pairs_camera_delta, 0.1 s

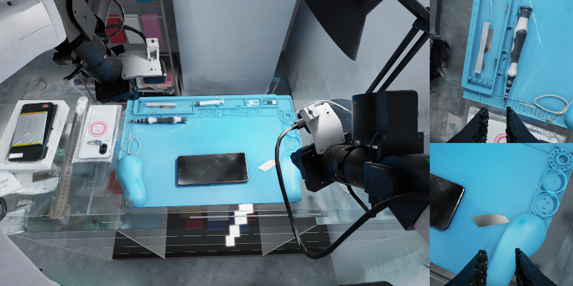R 166 27 500, -27 -5 96, 89 -39 23, 24. L -175 -107 552, 17 25 95, 22 93 -29, 17. Camera 561, 2 -48 -87

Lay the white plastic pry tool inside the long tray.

R: position x=+0 y=+0 z=+0 rotation rx=+0.1 ry=+0.0 rz=+0.0 grip=-1 | L: position x=-3 y=+2 z=+0 rotation rx=-0.8 ry=-1.0 rz=+0.0 grip=+1
